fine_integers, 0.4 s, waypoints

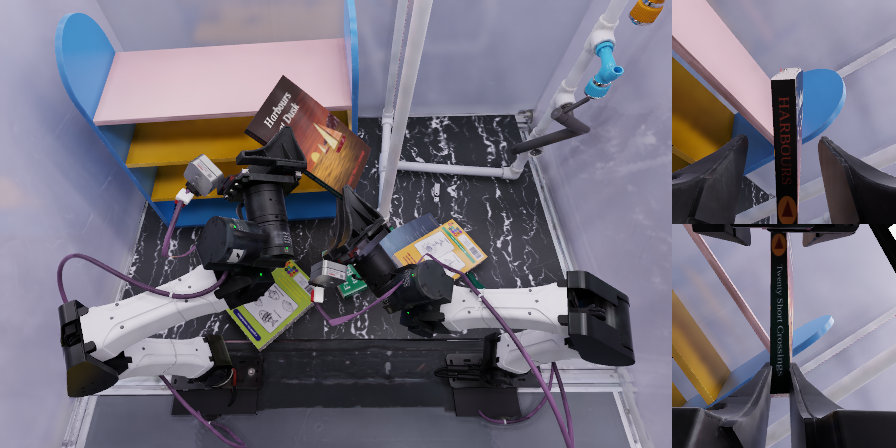R 202 19 401, 66 58 47, -9 -56 82, 13. L 260 124 471, 96 19 22, -8 -55 83, 55. Camera -181 18 963, 51 2 -86, 0 -100 -3
20174,1894,40102,8150,11790,23223,1316,26032,12426,47110,13551,9427,18884,5545

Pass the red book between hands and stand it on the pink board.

20141,1911,40044,8093,11835,23146,0,26418,12352,48190,13206,9219,18798,1414
